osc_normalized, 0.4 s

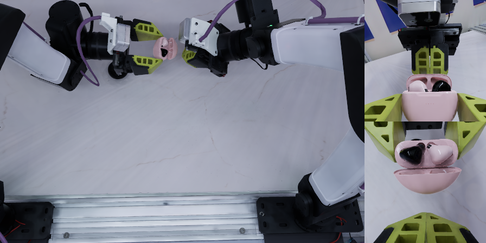R 334 -71 89, 23 79 -57, 96 -10 25, 0. L 333 -10 116, -6 -100 -3, -96 6 -27, 50. Camera -98 -51 706, 41 -1 -91, -2 -100 0

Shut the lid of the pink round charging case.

[0.007, 0.003, 0.005, 0.008, -0.005, 0.005, 1.00, 0.000, 0.000, 0.000, 0.000, 0.000, 0.000, 0.82]
